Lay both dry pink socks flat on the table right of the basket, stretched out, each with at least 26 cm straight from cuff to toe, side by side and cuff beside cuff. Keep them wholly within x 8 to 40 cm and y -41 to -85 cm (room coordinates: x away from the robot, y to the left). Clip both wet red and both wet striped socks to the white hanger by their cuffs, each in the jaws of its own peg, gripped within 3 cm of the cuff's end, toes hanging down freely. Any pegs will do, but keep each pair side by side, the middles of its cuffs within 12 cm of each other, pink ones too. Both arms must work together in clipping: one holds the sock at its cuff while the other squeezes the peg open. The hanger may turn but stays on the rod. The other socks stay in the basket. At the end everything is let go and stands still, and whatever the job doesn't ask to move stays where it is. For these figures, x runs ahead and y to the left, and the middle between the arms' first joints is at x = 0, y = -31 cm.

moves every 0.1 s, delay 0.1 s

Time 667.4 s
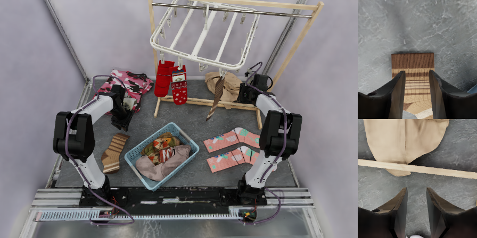C555 R591693419494567574600507502025 L438709377509597521594499466030

R501508530490501493500
R499509528490501493500
R498510521490502494500
R498507525491502494500
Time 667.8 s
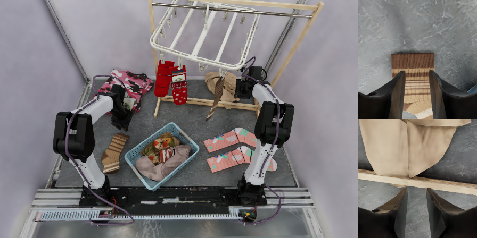C555 R590696428493576565600506503025 L438709377509597521594499466030

R499506519494502494500
R499508514494502494500
R501507512495502495500
R501504516496502495500
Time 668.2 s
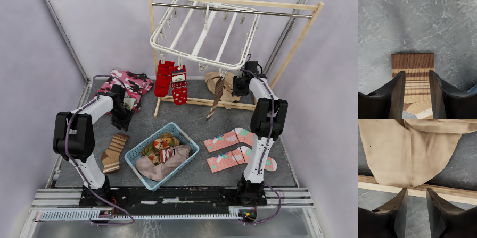C555 R588698433493581558600506503025 L438709377509597521594499466030

R501504517497502495500
R500505514497502495500
R500505513497502495500
R500504513498502495500
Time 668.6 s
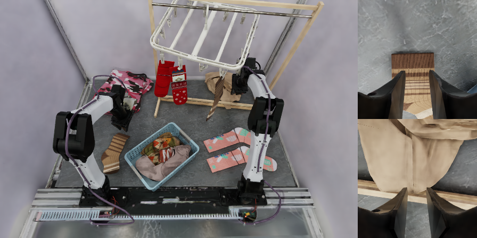C555 R587699436493583555600506503025 L438709377509597521594499466030

R501503513498503495500
R502503510499503495500
R503503508500502495500
R504503506501502494500
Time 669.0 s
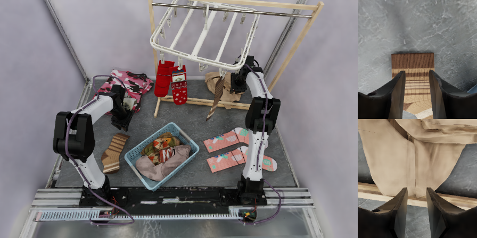C555 R586699438493585552600506503025 L438709377509597521594499466030

R504502507502502494500
R504501508502502494500
R504501508502502495500
R503501508502501496500
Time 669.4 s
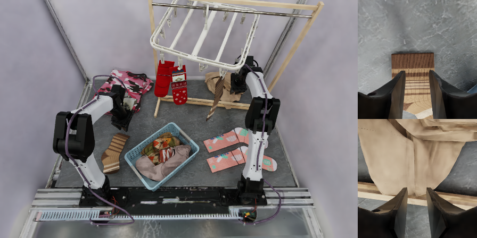C555 R586700437495585552600505502025 L438709377509597521594499466030

R503501507502501497500
R503499506502501498500
R502497505
R501496505
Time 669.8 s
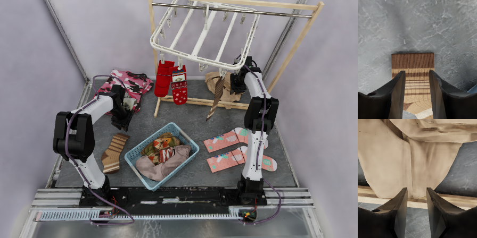C555 R587701438498586552600502501025 L438709377509597521594499466030

R500497504
R499499503
R499499501
hold
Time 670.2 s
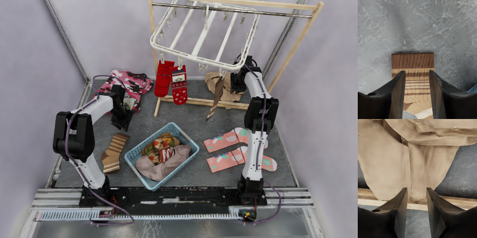C555 R587700439499585553600501501025 L438709377509597521594499466030

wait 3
R497502500
R495503501
R494504502499500500500
R492506502498500500500
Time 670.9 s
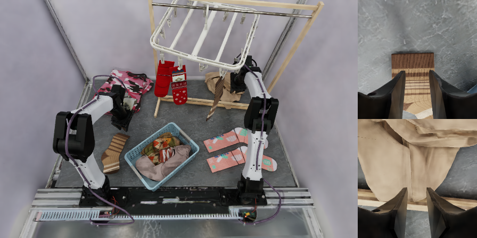C555 R586700440499584554600501501025 L438709377509597521594499466030

R492507502
R493508500496501500500
R494508497496501500500
R494508497495501500500
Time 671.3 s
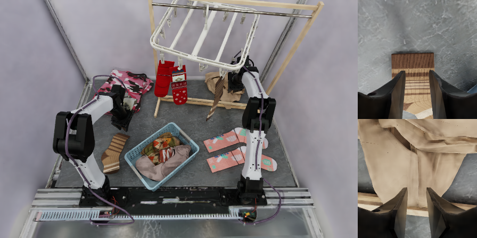C555 R584701443498584554600501502025 L438709377509597521594499466030

R495509494495501500500
R495509495495501500500
R494510494494502499500
R495509495494502499500
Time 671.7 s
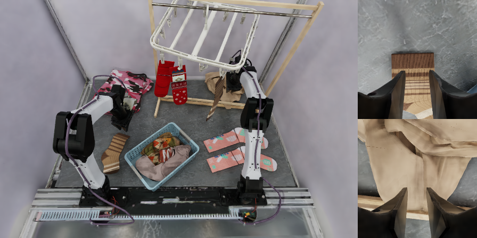C555 R582702443497585553600501503025 L438709377509597521594499466030

R494509495494502499500
R494510493494501500500
R496510492494501500500
R496510493494502500500
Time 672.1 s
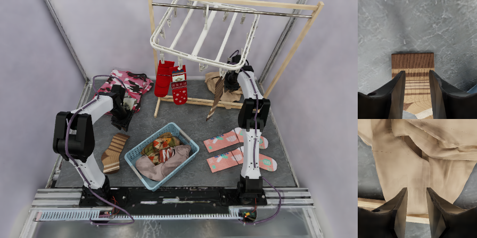C555 R579704444498585552600501503025 L438709377509597521594499466030

R495509494494502499500
R495509494494502499500
R496512492494501499500
R498514490493501499500
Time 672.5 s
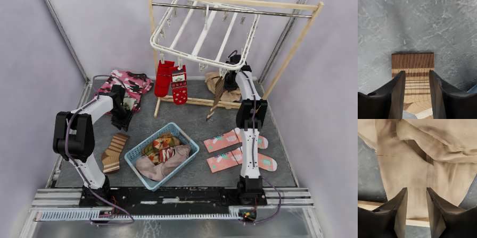C555 R577705446498586551600501502025 L438709377509597521594499466030

R501513491494501499500
R502515491494502499500
R502516491494502500500
R502515491495502500500
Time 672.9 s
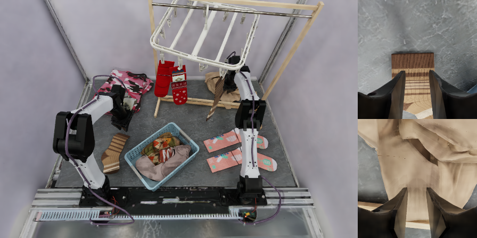C555 R577707445498587550600501502025 L438709377509597521594499466030

R502517491494501500500
R502520492494501499500
R502517493495501499500
R502517493495501499500
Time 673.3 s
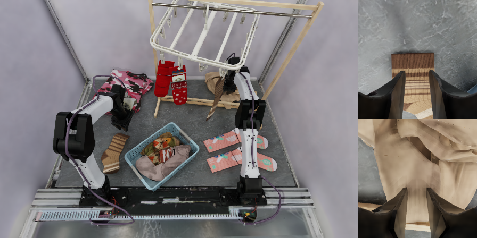C555 R577709445498588548600501502025 L438709377509597521594499466030

R502518493495501499500
R502519494496501499500
R502521494495501499500
R502523493495501499500
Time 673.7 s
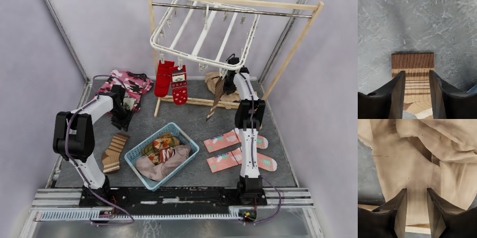C555 R577711444498588547600501502025 L438709377509597521594499466030

R502519494496501500500
R502519495496501500500
R502519495496501500500
R502517496497501500500
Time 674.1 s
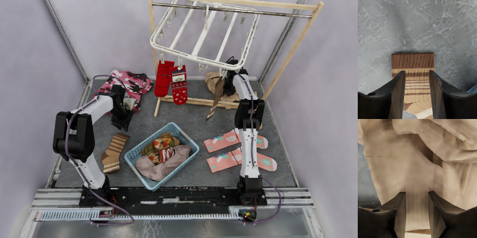C555 R577714444498589546600501502025 L438709377509597521594499466030

R502520496496501500500
R502522495496501500500
R502522495496501500500
R502521494496501500500
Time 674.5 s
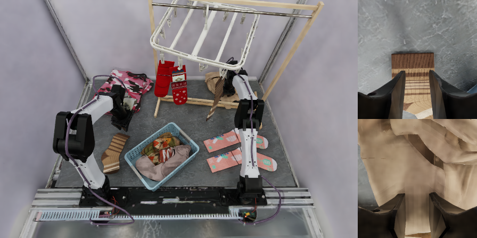C555 R577716444498589545600501502025 L438709377509597521594499466030

R502520493497501500500
R502518493497501500495
R500500500500500500495
R500500500500500500495
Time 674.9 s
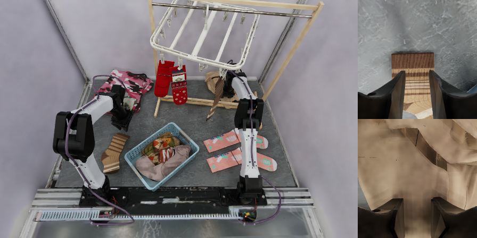C555 R577720443499590544600501502021 L438709377509597521594499466030

R500500500500500500490
R500503498499500500495
R500503498499500500491
R500503498499500500493
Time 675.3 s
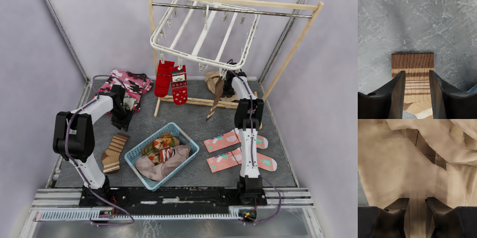C555 R577719444499589545600501502014 L438709377509597521594499466030

R500503498499500500495
R500503498499500500495
R501503498499500500495
R501503498499500500495
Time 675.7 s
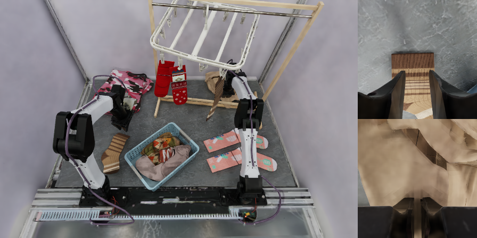C555 R577719444499589545600501502000 L438709377509597521594499466030

R501503498
R501503498
R501503498
R501502498499500500505
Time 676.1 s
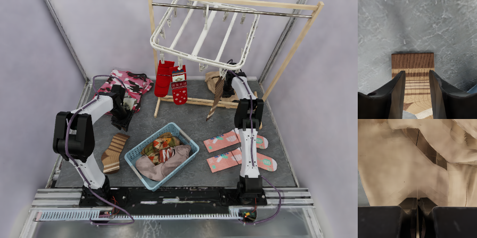C555 R577719444499589545600501502000 L438709377509597521594499466030

R501501498
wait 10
R505500498
R510500496
R514500495500501500500
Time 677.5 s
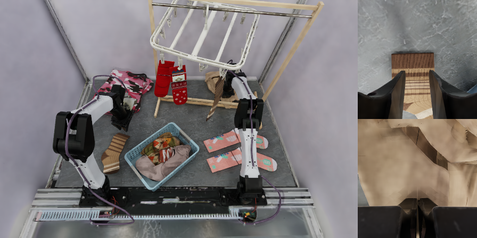C555 R577720443499589545600501502000 L438709377509597521594499466030

R516500494
R520500492
R523500491498501499500
R527500489497502498500
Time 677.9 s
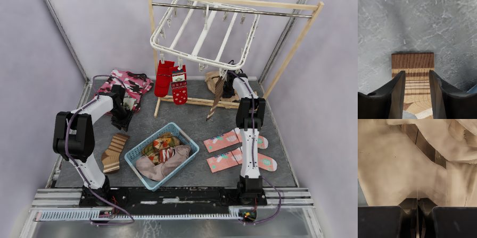C555 R578720443496588547600504502000 L438709377509597521594499466030

R529500489497502498500
R529500489497502497500
R529500489497502497500
R528500489498502496500
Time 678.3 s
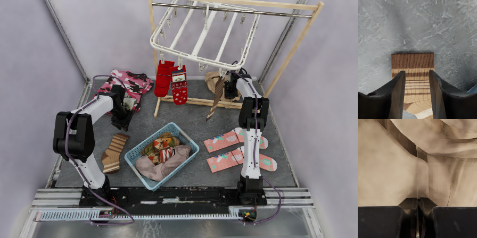C555 R582720441495589546600505501000 L438709377509597521594499466030

R526500490498502496500
R525500490498502496500
R524500491497502496500
R524500491497502496500
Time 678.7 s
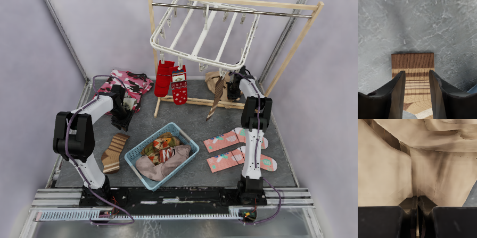C555 R586720440495588546600505501000 L438709377509597521594499466030

R524499491497502496500
R523500491497502496500
R519500491497502496500
R517499491497502496500
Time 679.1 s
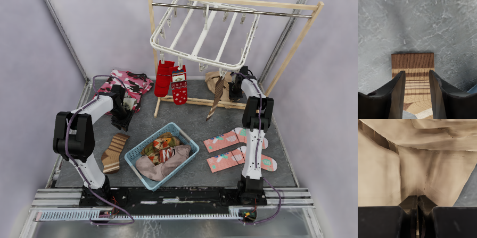C555 R588720440495588546600505500000 L438709377509597521594499466030

R516500491497502496500
R515500492497502496500
R515500492497502496500
R514500492497501496500
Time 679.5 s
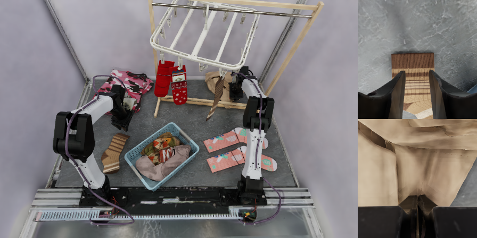C555 R589720439496589546600504500000 L438709377509597521594499466030

R510499493498501497500
R505499494
R500499496
R497499499
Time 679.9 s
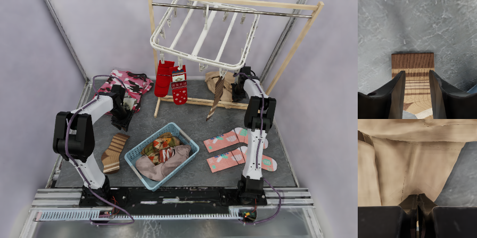C555 R593720437500590545600501498000 L438709377509597521594499466030

R495499500
R495499500
R496499500
R496499500
R496499500
R497499501
R498499501
R498499501
R498499501
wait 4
R499488501502499501500
R499477502505499501500
R499466503508498501500
R499455507511497500500
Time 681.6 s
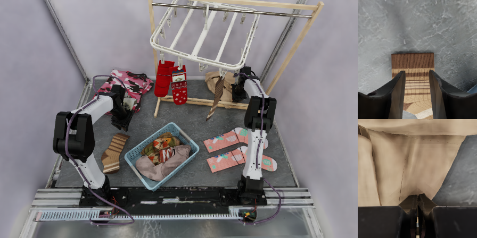C555 R593719435500591542600501498000 L438709377509597521594499466030

R493444513518495501500
R487439515522493502500
R476444515526490503500
R466446520530487503500
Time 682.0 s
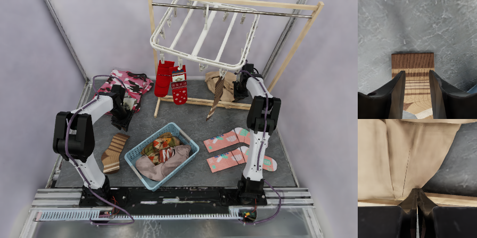C555 R591708432498587549600502501000 L438709377509597521594499466030

R456449525533484504500
R449451529535482505500
R460457530530486504500
R460461533528486504500
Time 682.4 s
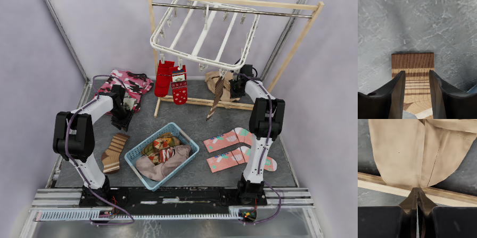C555 R580702432488577563599504515000 L438709377509597521594499466030

R458463536527486504500
R462468532524488504500
R455473531522486504500
R453476533521486505500
